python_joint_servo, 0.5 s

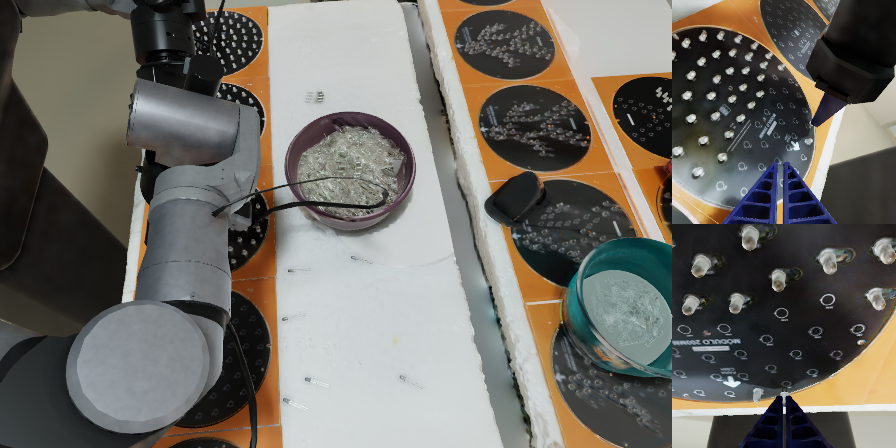R joints -71 -30 77 -107 -88 84 0, 139 -23 21, -37 0 -93, 0 -100 0, 4. L joints 20 23 6 -123 87 86 128, 169 90 60, 9 -89 -44, -67 -38 64, 6. Camera 381 -323 643, 3 45 -89, 100 -7 0
right.servo_j([-1.232, -0.530, 1.350, -1.861, -1.530, 1.468, -0.005])
right.gripper.move(0.004)
left.servo_j([0.345, 0.409, 0.104, -2.144, 1.521, 1.503, 2.235])
left.gripper.move(0.006)

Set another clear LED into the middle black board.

right.servo_j([-1.222, -0.523, 1.361, -1.843, -1.518, 1.458, -0.017])
right.gripper.move(0.000)
